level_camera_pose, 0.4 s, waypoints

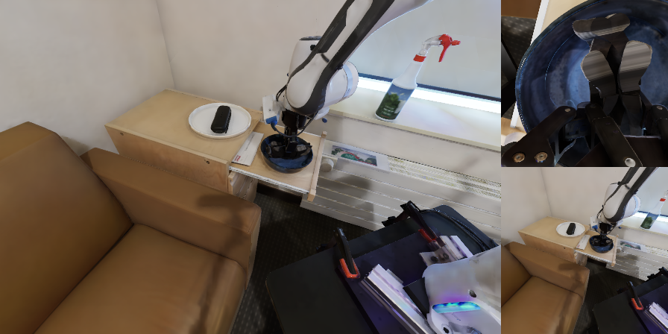R 158 458 547, 0 100 -1, 5 1 100, 37. Camera 488, 4 71 70, 100 -6 0
R539615387500600499505501600037

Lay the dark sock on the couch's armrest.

R536596385500600500505500600000
